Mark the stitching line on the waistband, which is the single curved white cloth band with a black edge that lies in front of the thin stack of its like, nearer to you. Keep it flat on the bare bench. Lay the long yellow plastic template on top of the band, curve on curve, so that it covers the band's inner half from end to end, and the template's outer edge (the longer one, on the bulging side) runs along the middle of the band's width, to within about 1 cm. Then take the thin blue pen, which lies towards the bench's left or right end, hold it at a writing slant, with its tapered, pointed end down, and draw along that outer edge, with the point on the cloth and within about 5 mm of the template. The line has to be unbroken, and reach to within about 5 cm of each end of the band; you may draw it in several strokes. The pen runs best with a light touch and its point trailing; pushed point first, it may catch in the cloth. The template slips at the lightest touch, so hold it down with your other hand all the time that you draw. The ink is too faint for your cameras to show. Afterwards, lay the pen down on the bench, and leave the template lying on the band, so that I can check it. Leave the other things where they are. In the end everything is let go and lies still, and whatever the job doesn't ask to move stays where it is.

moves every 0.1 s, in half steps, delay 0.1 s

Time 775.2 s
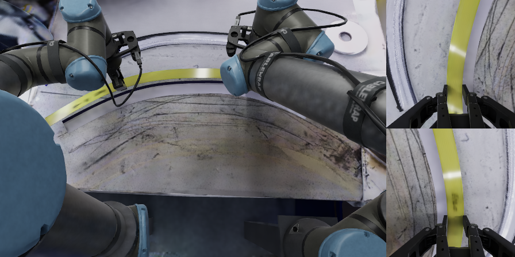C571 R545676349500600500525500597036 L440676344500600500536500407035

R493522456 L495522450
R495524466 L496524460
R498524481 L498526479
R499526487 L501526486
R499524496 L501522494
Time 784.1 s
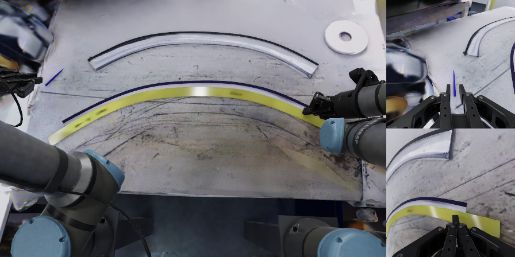C571 R586683323456587524576550459000 L371676353545567559579500439023

R501506496 L509516506
R501504496 L507516506
R500504498 L507516506
R500504498 L505514505
R500504498 L505514503
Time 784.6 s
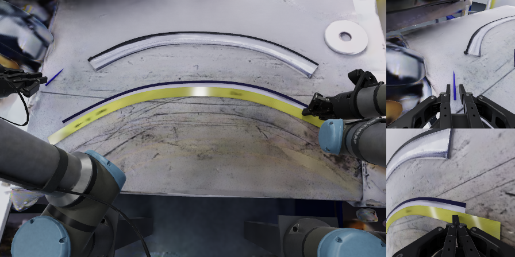C571 R586684323456587524576550459000 L373679355545567559579500439023

L505512503
R500504500 L505510503
L505508503
L504508501
L504508501
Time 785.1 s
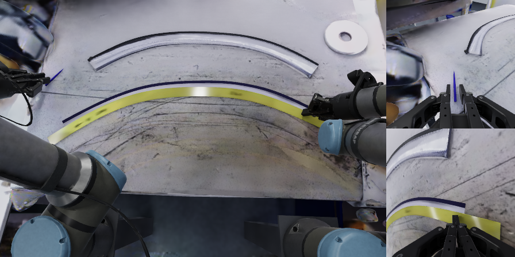C571 R586684323456587524576550459000 L374681356545567559579500439023

R500502500 L504508501
L503508503
L503506503
L504504501
R500502500 L502504500
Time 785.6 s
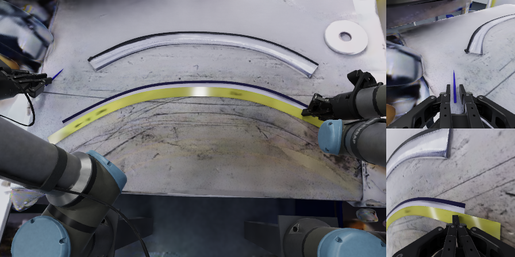C571 R586684323456587524576550459000 L374682357545567559579500439023

L500506500
R500504500 L500508498
L500506498
L500506498
R500502500 L500506500
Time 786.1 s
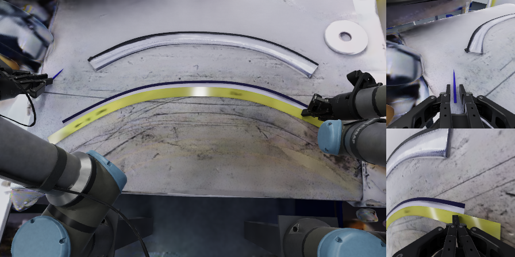C571 R586685323456587524576550459000 L374683357545567559579500439023

L500506500
R500504500 L500506500
L500504498
hold
hold
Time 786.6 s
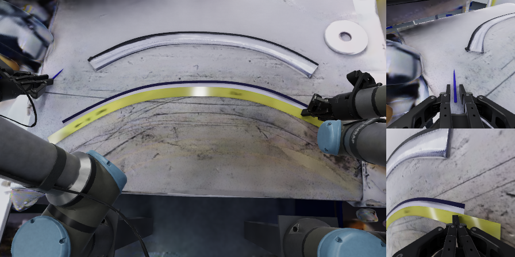C571 R586685323456587524576550459000 L374685357545567559579500439023

hold
hold
L500500500502498500477
L500500500502498500477
L500500500500498500479
L500500500498500500495
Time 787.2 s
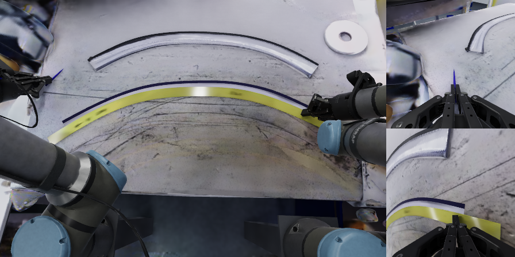C571 R586685323456587524576550459000 L374685357545567560580500440005

L500500500500500500495
L500500500500500500495
hold
hold
hold
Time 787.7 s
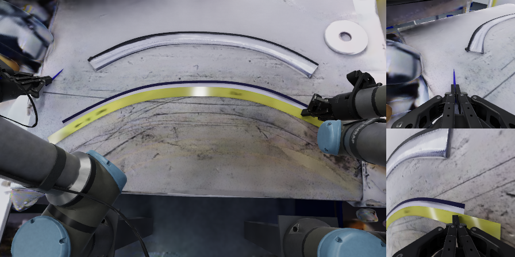C571 R586685323456587524576550459000 L375685357545567559580500440005

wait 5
L500492500
L500482500
L500460500
L500446500
L533436497497510505495
L569436493492518508495
L605446490489526512495
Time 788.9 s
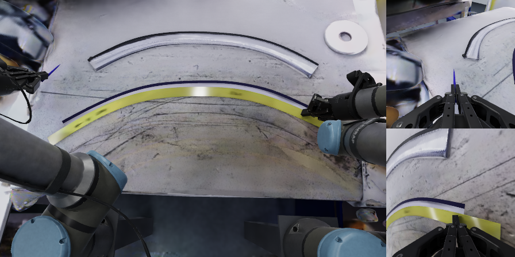C571 R586685323456587524576550459000 L378675356546568557578500438005

L613460488490524510495
L619472489490524510495
L618476487490524510495
L620480487491524512495
L620484486491524512495
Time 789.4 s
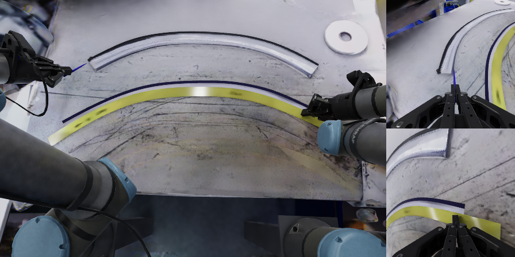C571 R586685323456587524576550459000 L403667354550576542565500424005

L611486490494522511495
L599488489494520509495
L575490492496516507495
L561494493496512507495
L538496496497508505495
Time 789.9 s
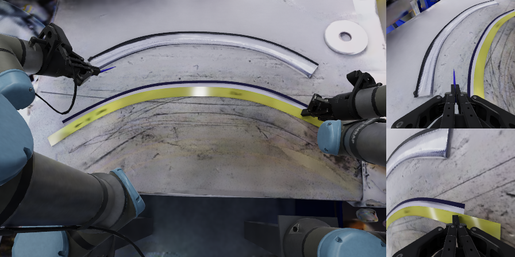C571 R586685323456587524576550459000 L426665351549582530552500415005

L525496497497504503495
L511496498
L504496501
hold
hold
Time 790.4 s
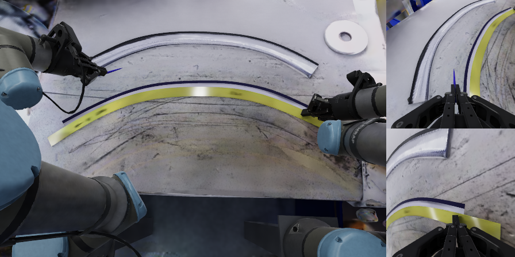C571 R586685323456587524576550459000 L430664351548583528550500413005

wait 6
L517498498500504502495
L531498497499508504495
L563496493497514505495
L579494493496516507495
L605492490495520511495
L613492488495522513495
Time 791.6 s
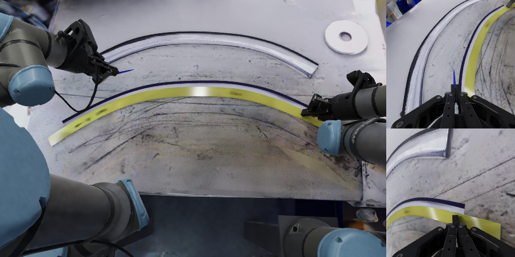C571 R586685323456587524576550459000 L442663349547585522542500409005

L624494486495524515495
L624494486495524515495
L624498486495524515495
L621498488497524514495
L624500486497524514495
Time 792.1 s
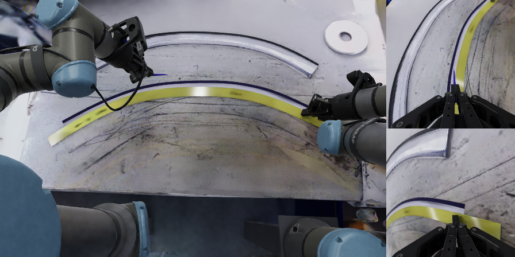C571 R586685323456587524576550459000 L469662347540591510524500403005

L623500488497524514495
L623500488497524516495
L621502488497524516495
L624502486499524516495
L624504486499524514495
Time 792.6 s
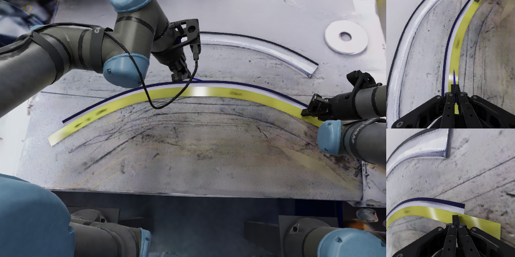C571 R586685323456587524576550459000 L497661344530595502505500400005

L624504486501526515495
L621506488501526515495
L621506488501524515495
L621508488501524515495
L622510486503524515495
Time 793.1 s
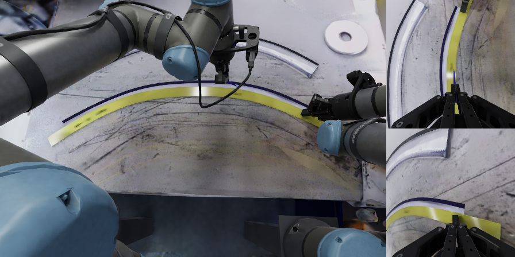C571 R586685323456587524576550459000 L525661341519598498486500401005

L624510486503524515495
L624512486503524515495
L623512488503524515495
L609514489503522513495
L598514491504520511495
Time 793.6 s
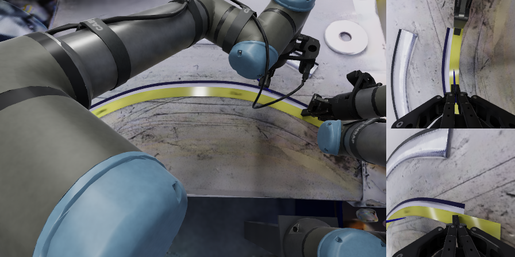C571 R586685323456587524576550459000 L553663338507600498467500406005

L575512492504516509495
L561510493502512509495
L536508496501508506495
L525508497
L511508498
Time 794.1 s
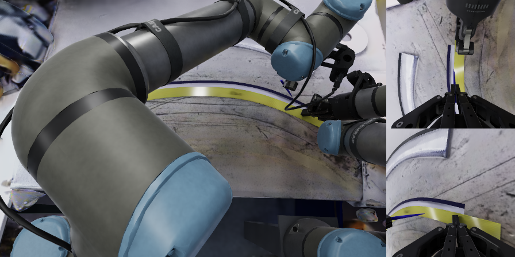C571 R586685323456587524576550459000 L568664337501600500457500410005

L506506499
L500504500
L500504500
L498504500
L500504500
L500504500
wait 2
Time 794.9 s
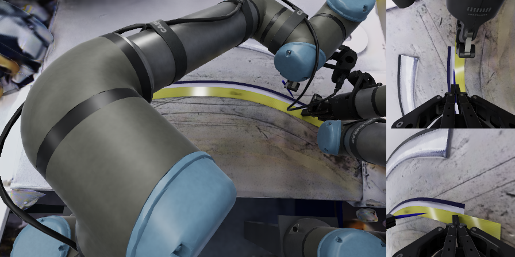C571 R586685323456587524576550459000 L569665337500600500457500410005

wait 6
L507506497
L514510493502502500495
L521512490
L518510492
L516510493
L514508493500502502495
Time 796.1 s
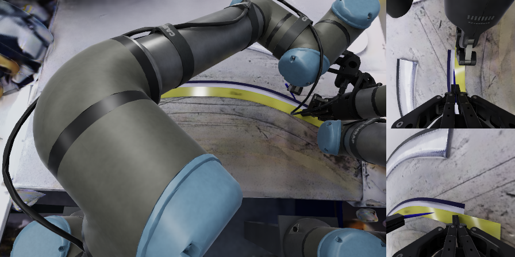C571 R586685323456587524576550459000 L572667335500600500456500410005

L513506495
L509506496
L507508495
L507510495
L507510495
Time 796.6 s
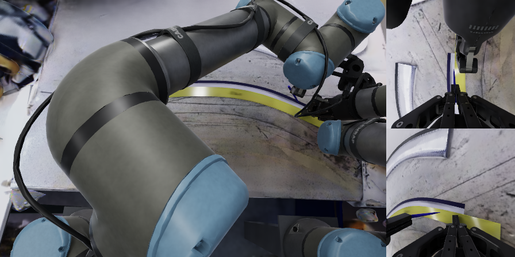C571 R586685323456587524576550459000 L574669334499600500455500411005

L507508497
L507506497
L506506499502502500495
L504504499
L504504499
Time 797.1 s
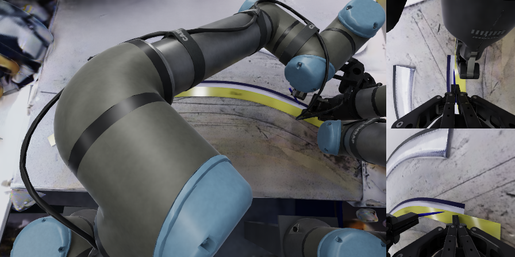C571 R586685323456587524576550459000 L576671334499600500455500411005

L505504497
L505504497
L504504499
L504504499
L504504499
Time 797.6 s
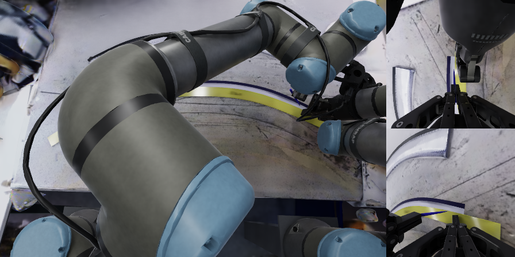C571 R586685323456587524576550459000 L576672333499600501455500411005

L504502499
L504504499
L504504499
L505504497
L502502498
